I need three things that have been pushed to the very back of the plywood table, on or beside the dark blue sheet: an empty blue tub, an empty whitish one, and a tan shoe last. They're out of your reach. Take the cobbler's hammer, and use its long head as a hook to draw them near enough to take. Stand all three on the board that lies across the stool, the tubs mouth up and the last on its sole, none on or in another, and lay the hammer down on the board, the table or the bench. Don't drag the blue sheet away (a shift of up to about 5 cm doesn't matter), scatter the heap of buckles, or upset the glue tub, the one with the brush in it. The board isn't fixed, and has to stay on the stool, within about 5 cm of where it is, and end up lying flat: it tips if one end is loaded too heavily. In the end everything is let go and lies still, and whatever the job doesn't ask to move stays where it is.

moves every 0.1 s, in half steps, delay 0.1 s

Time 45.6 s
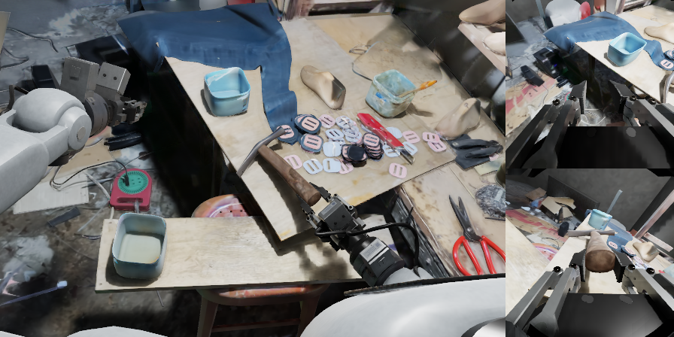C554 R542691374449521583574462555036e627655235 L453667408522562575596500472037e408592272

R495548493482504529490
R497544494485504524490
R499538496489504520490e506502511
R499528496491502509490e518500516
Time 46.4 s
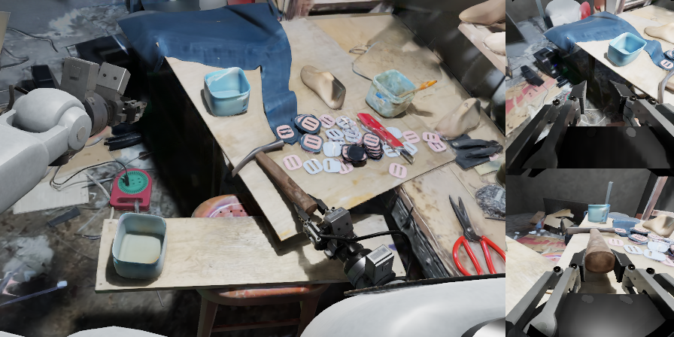C554 R542700373448517584584492553036e625657237 L453667408522562575596500472037e408592272

R497528494492500511490e514500514
R495524493493500507490
R495520493494500503490
R495514493
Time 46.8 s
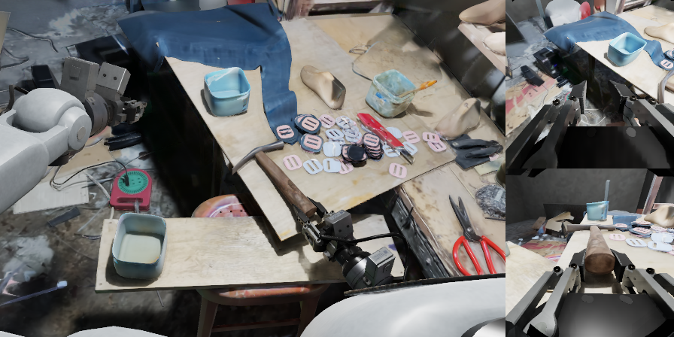C554 R542703373448516584585500552036e626657238 L453667408522562575596500472037e408592272

R497510492
R497510492
R497510494
R497508494
R497506494
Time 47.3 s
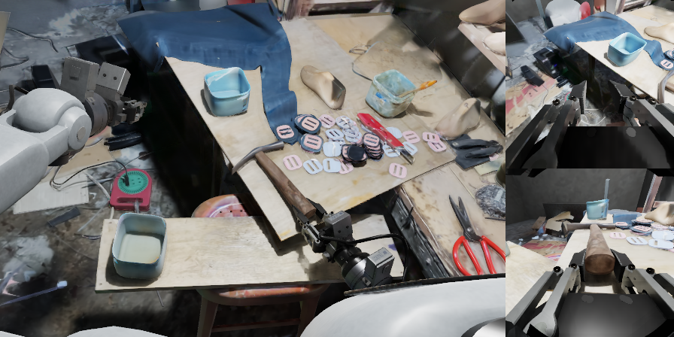C554 R542704373448517584585501552036e626657238 L453667408522562575596500472037e408592272

R497504496
R497502496
hold
hold
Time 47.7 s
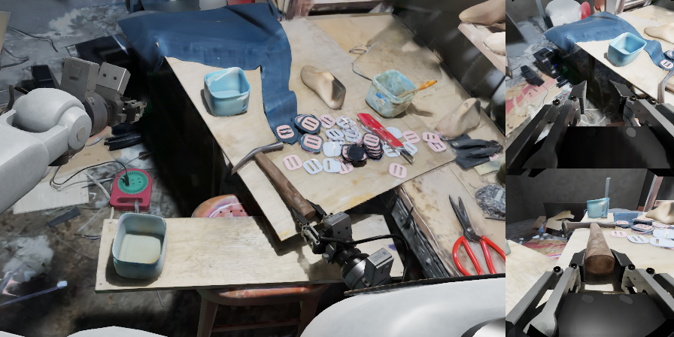C554 R542704373448518584585501553036e626657238 L453667408522562575596500472037e408591272

hold
hold
R500498500500500500506
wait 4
R500500502500500500527
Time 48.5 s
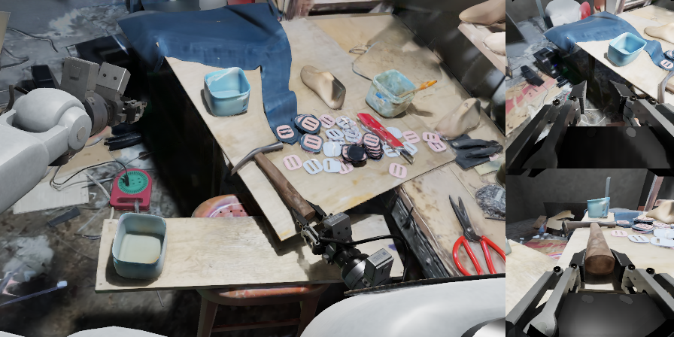C554 R542705373448518584585501553036e626657238 L453667408522562575596500472037e408591272

R500500502500500500527
R502500502500500500519
R502500502500500500506
hold
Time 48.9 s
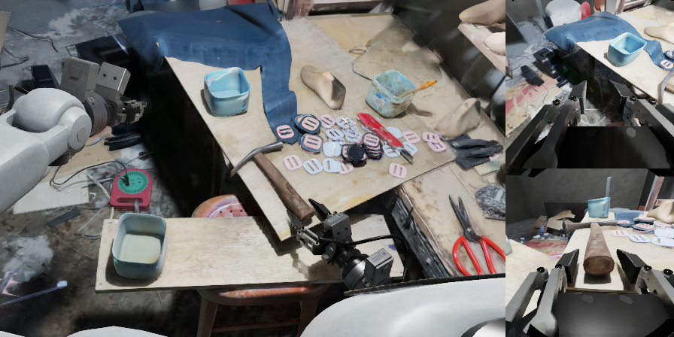C554 R541705372448518583585501553061e626657238 L453667408522562575596500472037e408591272

hold
hold
R500468502
R500438502
R501440504
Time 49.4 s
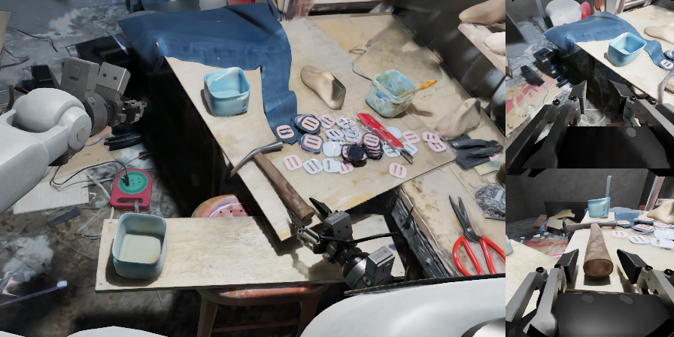C554 R541702372448519583585501553062e627656238 L453667408522562575596500472037e408591272

R509446517500502500500
R516448530495502495500e525496519
R514452526e523496519
R516458538497500496506
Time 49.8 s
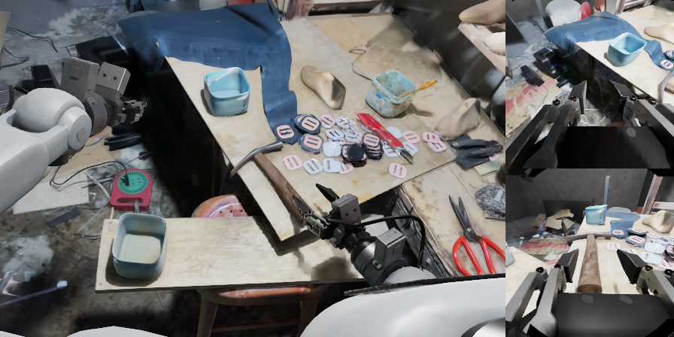C554 R543692376449521583585500553062e630655239 L453667408522562575596500472037e408591272

R522474551489500494506
R530458566493502491500
R528460565493502491505
R527464563491502491505
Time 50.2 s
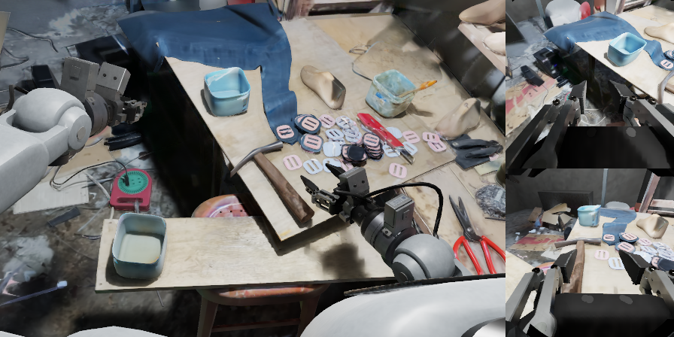C554 R548687386450530581585500552067e632656247 L453667408522562575596500472037e408591272

R530464566491502491500
R518474544
R516482544497500496500 L519508519496490499500
R520492552491500493500 L536518541492482499500
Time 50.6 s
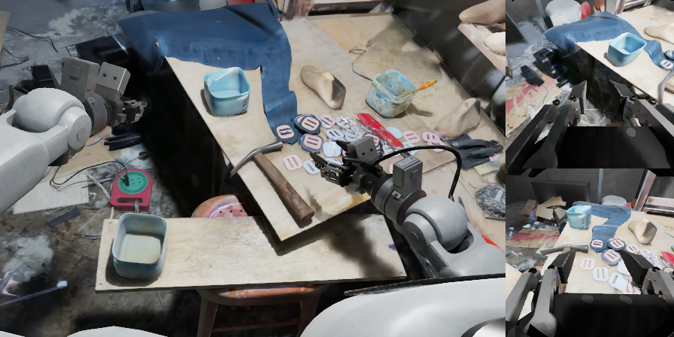C554 R552682396452538579585499552071e633658258 L453668409520563575597500474037e409592273

R530482570493502491500 L558516554492482499500
R518486544497502494500 L529510532496488499500
R516498544495502495505e514490553 L527510532494488499500
R516508556491502493505e515486573 L529520544490480501500
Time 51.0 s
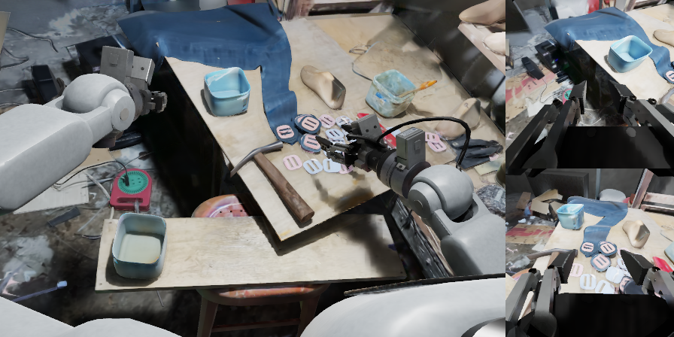C554 R556680406454544577586498552072e633658269 L460671417512567574599498485037e414596285

R525500573493502491500 L556516554492480499500
R512502543495500495500 L527508532496486501500
R512508543493500495500 L521512533494486501500
R514518557491500493500 L529520544492480499500
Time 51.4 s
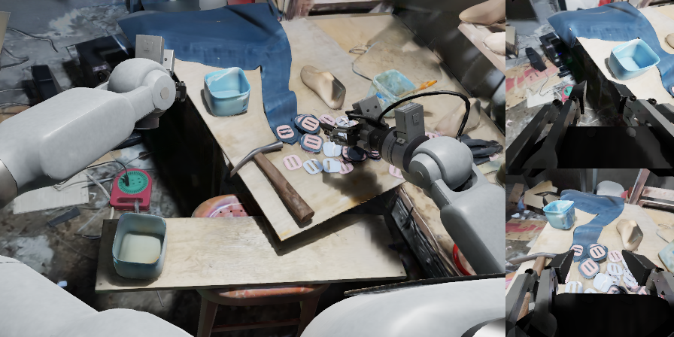C554 R559680417457550575586497551075e634655281 L468674425503571571600498498037e421600298

R521512574491502493500e506470582 L554518555492480497500
R511512545493502495500e514474555 L523510533494486501500
R515514544495502493500 L519510534494486501500
R512518555493500493500 L527516545492480499500
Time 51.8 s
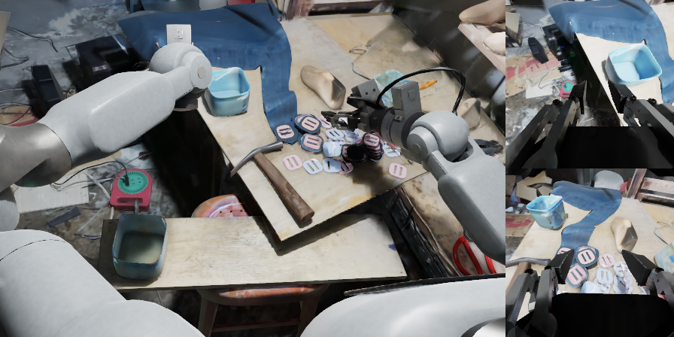C554 R562683428460555573586496551075e635650294 L475678433495575566599498510037e432604310

R519514572491500491500 L550516555492478499500
R515510546493502495500e503468552 L519510536494484501500e555496545
R515512544495502495500 L515510534494484501500e557492542
R516522556493500491500 L520520544492480503500
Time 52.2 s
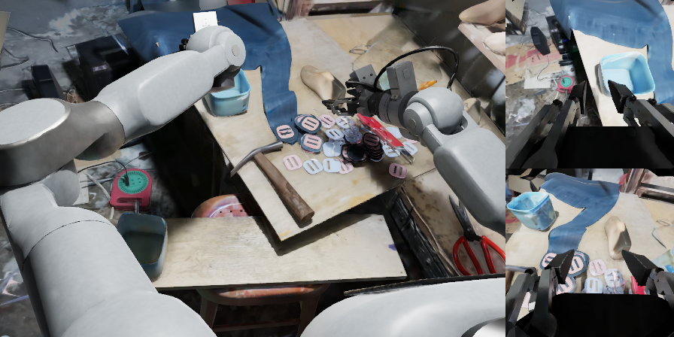C554 R565685438462561570586495551075e634645305 L483680441488578561597498523037e446606321

R518514566491500493500 L545526546490482501500
R515510544493502495500 L516518530494484501500
R513512536495502495505e498466541 L486504514498490500500
R507514533495500495505e498464541 L484500504
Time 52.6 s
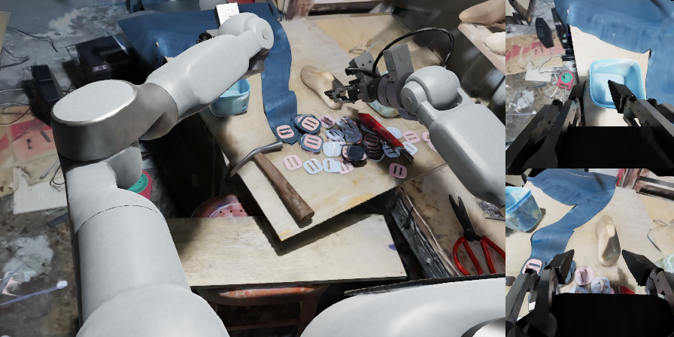C554 R567687449465565567586495551076e631639315 L490684448481581556595500532037e461606330

R515510534497502494500
R512510527495502497500
R503510520 Le501486504
R505504520497500496500 Le501484504
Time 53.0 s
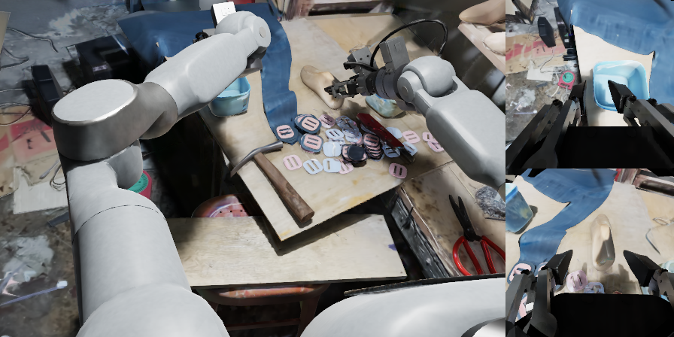C554 R569689455467568565586494550080e629634322 L489683448481581555594499534037e462606330

R506504515e503474522 L494502501
R502504514e505474521 L498506498
R510506515 L500504498
R508506515497500496500
